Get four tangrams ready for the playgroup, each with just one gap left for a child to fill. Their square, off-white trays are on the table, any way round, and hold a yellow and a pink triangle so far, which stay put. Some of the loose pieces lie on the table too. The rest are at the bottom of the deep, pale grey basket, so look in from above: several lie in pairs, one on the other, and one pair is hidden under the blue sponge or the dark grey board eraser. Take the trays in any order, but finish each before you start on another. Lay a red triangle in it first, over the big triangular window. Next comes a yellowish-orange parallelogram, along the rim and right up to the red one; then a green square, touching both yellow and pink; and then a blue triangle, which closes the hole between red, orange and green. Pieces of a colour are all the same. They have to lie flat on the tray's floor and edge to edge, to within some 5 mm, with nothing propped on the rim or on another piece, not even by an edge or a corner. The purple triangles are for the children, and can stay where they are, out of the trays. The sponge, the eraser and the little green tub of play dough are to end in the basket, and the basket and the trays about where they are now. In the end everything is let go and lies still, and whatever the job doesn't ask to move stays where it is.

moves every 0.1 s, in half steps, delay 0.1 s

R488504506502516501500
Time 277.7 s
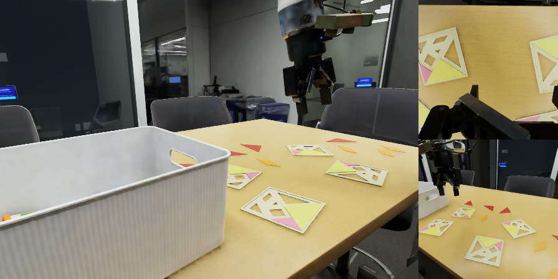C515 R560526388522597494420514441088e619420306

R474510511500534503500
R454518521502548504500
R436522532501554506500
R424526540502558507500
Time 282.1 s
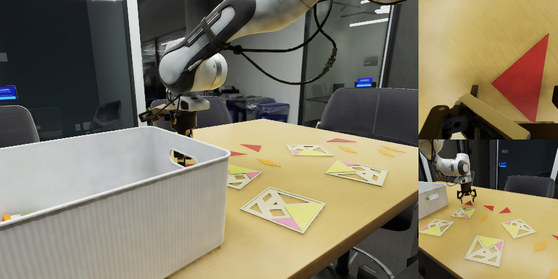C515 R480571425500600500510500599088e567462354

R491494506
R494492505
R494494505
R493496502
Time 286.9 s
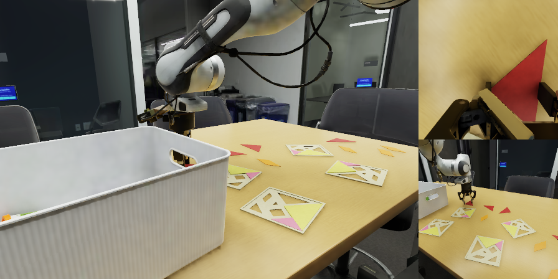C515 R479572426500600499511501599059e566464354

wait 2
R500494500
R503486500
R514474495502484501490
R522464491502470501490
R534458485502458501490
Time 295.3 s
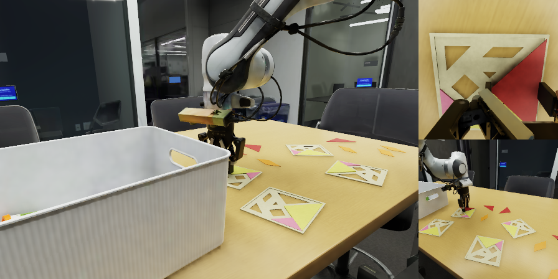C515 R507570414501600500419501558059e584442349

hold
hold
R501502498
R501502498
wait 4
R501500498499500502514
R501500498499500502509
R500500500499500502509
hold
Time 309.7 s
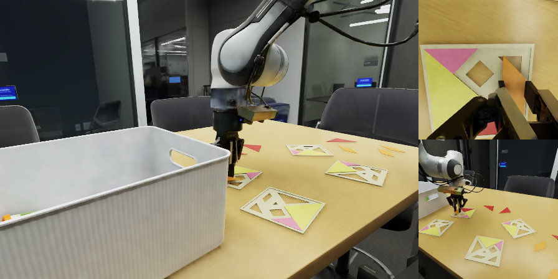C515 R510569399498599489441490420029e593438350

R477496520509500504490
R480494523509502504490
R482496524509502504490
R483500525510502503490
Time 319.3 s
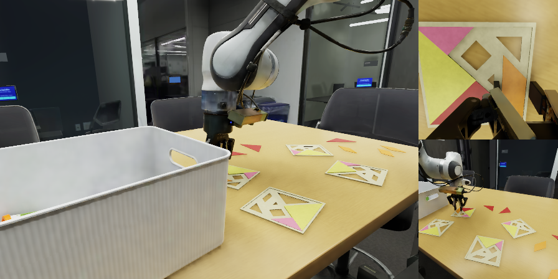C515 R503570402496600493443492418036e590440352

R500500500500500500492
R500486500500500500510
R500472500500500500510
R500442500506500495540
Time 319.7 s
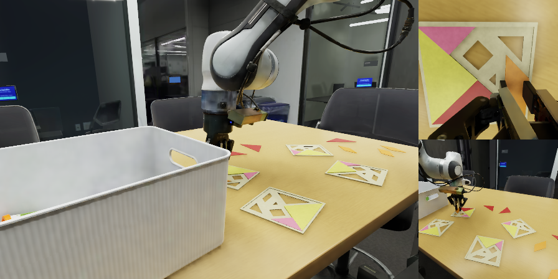C515 R503569402496600493443492418029e590440351

R502416497516500489540
R504424495514500491540
R504444491510500493532
R510470493505500496523
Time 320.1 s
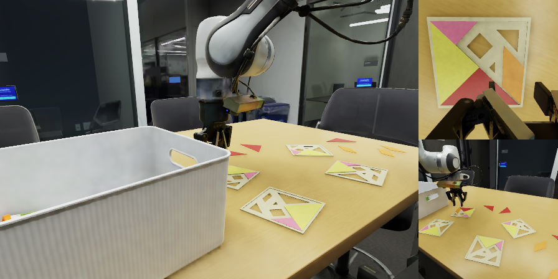C515 R502562403499600498443497418052e591438349

R514490498503500500515
R514498498501500498506
R512498497
R510498493
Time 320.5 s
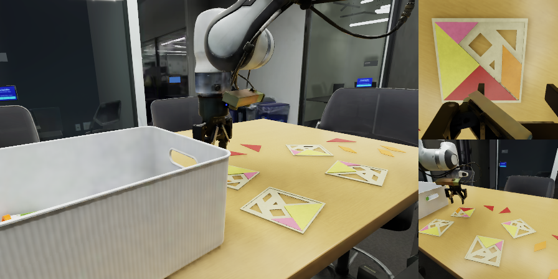C515 R502559403500600499443500418075e591437347

R509498492
R508496493
R504494495
R501494498
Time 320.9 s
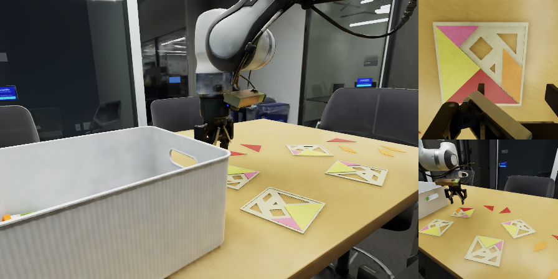C515 R503559402501600499443500418075e591436346

hold
hold
hold
R497504500
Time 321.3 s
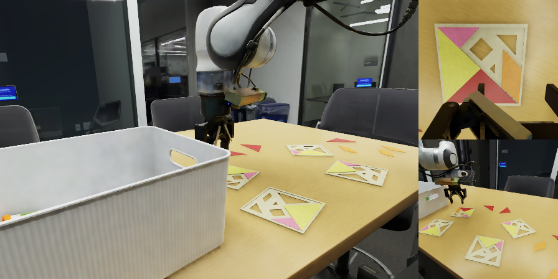C515 R504558402501600500443501418075e592435345

R497504500
R497502500
R497502500
R497502500
R497502500
R494474498500504503500
R492446497500506503500
R480406480499510502500
R470372460499512502500
R452358434497512500500
R441360415497514500500
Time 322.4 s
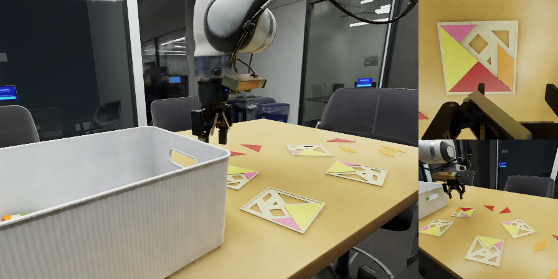C515 R501547400500600501441501419075e594433341

R434374402497514498500
R427390397496514499500
R430414407494512498500
R437432417494512498500
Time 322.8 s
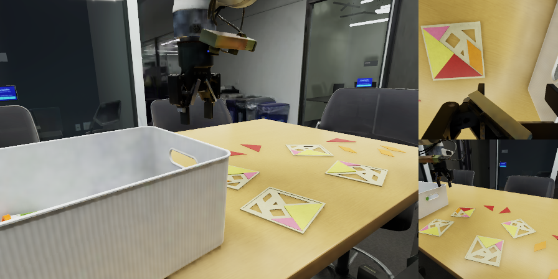C515 R491528387499600503437502423075e595429332

R442446428494512498500
R457462450493510500500
R456466449494508498500
R451466445494508498500
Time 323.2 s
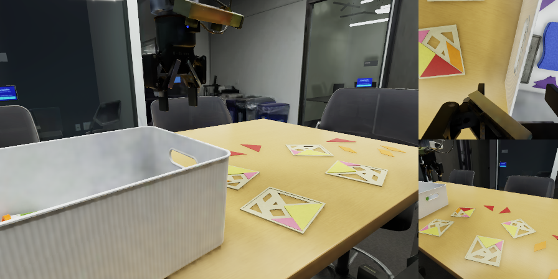C515 R484521376499600503434502425075e593428329

R442462434494508498500
R448470446494508498500
R444472445494508498500
R441474445494508498500
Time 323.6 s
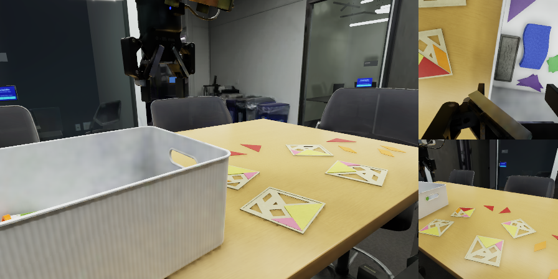C515 R479516368499600502432501427075e592429328

R436474439495508496500
R445480453495508496500
R442480451495508496500
R439480448495508496500
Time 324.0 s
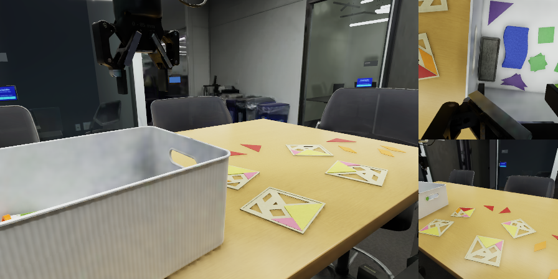C515 R471511358499600502430500429075e588430328

R435478440497508498500
R443482452497506498500
R443484449497508498500
R440484447495508496500
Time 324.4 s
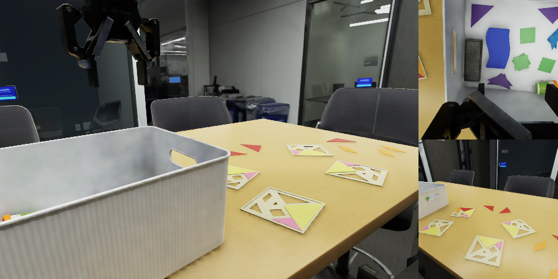C515 R464508349499600502428500431075e583433327

R436484442495508496500
R442488451495508496500
R445492456495508496500
R451496465495508496500
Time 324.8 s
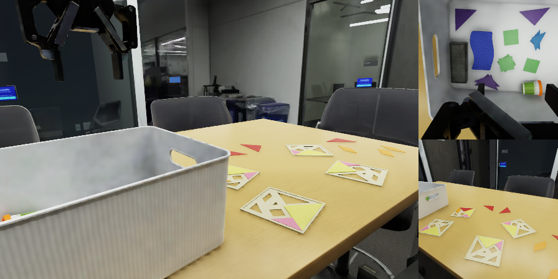C515 R458506340499600501426500432075e578436327

R456498472497506498500
R461498475497506498500
R466498479497506498500
R472498484495506496500
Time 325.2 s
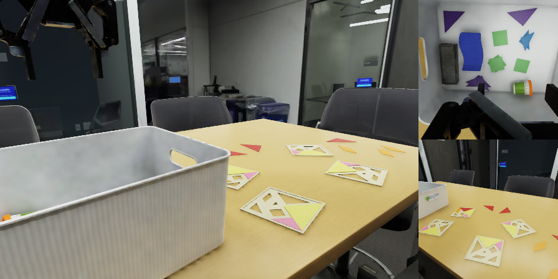C515 R453505335499600501425500434075e574438326

R475498486495504496500
R476498489497504498500
R477500490498504496500
R478500489498506496500
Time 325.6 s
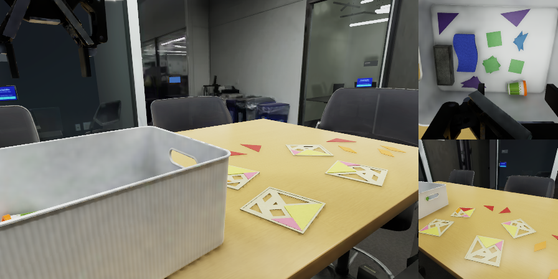C515 R451505332499600501425500434075e571440326

R480500493497504498500
R484502498497504498500
R489502504
R491502506498504496500
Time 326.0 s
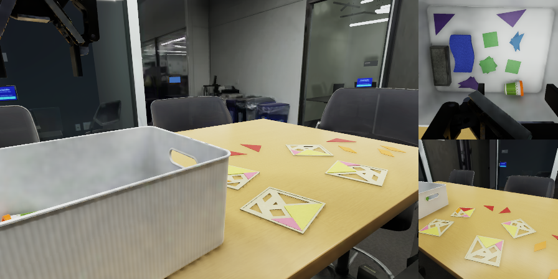C515 R449504330499600501424500435075e569442325

R494502505
R492502504
R490502503
R492500501
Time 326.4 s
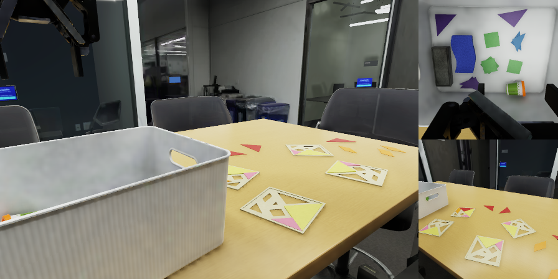C515 R449505330500600501424501435075e568443326

R496498499
R498496499
R501496498
R503496500
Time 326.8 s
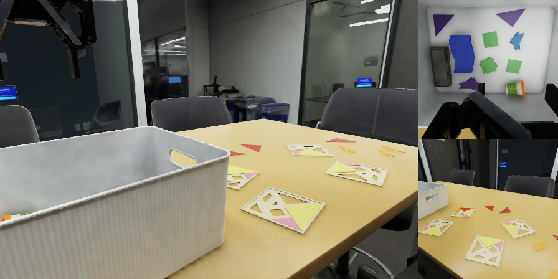C515 R447505330501600500423501436075e567445326

hold
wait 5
R502512504500484500491
R502524507500468500491
R502542511500452500493
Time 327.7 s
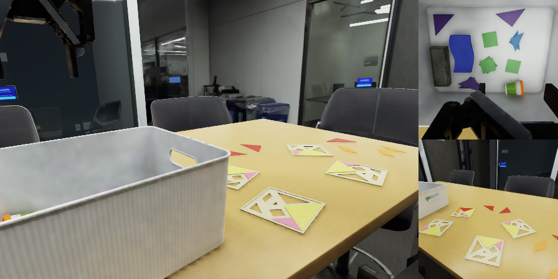C515 R447505330501600500425501434069e567445326

R499558514499444502500
R494568518498442503500
R493572520498440503500
R493570520498440503500
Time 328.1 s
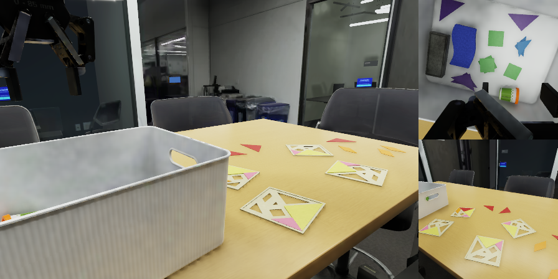C515 R448512332502600501443501418065e567445328

R494570518498438503500
R494568515499438504500
R494568515499438504500
R494568515499440504500
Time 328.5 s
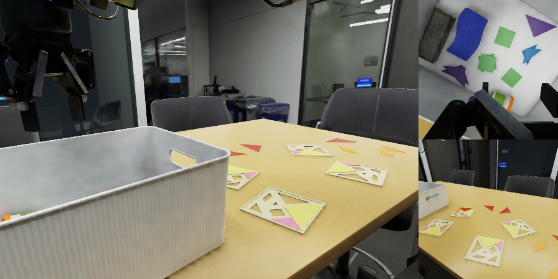C515 R447521335502600500468501405065e566447331

R494568515498440503500
R494568515498440503500
R494568515496438505500
R494568515496438505500
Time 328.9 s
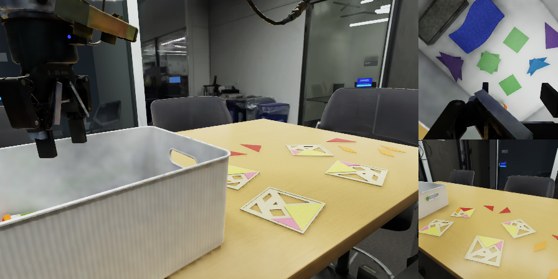C515 R447531337502600501495501400065e565449334

R494568515496438505500
R494568515499440504500
R492568514498440506500
R492568511496440505500
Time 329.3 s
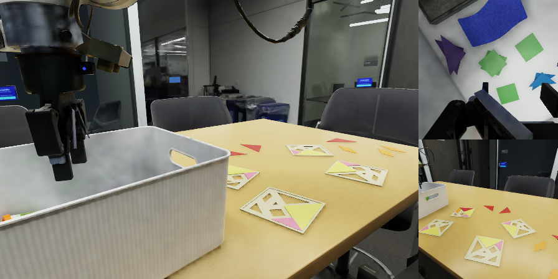C515 R447540340502600501524500403065e564452337

R492568511496438505500
R492568511496438505500
R492568511496440505500
R492568511496440505500
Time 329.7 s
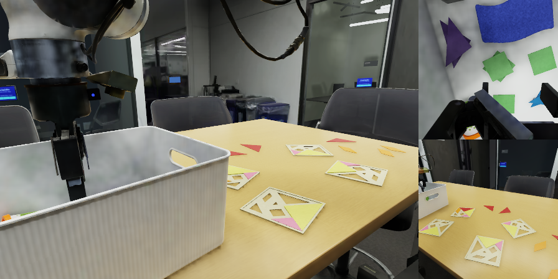C515 R447550342502600501550500413065e563456340

R492568511496440505500
R492550507496456505500
R492546504496458505500
R490540503496460505500
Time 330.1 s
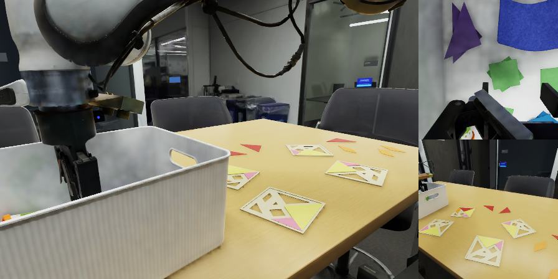C515 R447558344503600501568499427065e561460343

R490538503496460505500
R492530501496470505500
R490528500495480506500
R490526500497488508500
